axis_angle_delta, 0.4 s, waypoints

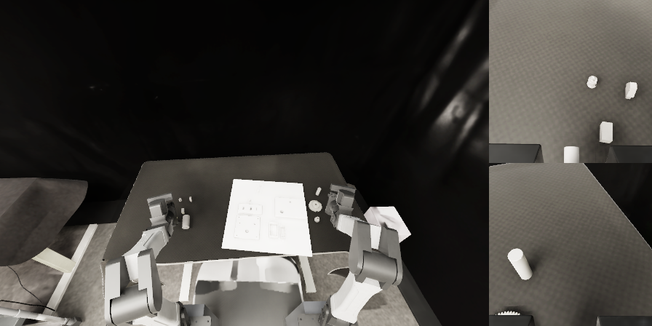R 439 -390 28, 78 -25 -57, -30 -95 0, 10. L 386 357 51, 75 21 -63, 27 -96 0, 12. Camera -58 20 865, 70 0 -72, -2 -100 -2

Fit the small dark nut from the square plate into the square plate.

right position: 0.0 0.0 0.0; gripper: 0.0
left position: -0.9 -4.3 3.9; rotation: -0.23 0.38 -0.90 2.3; gripper: 0.0
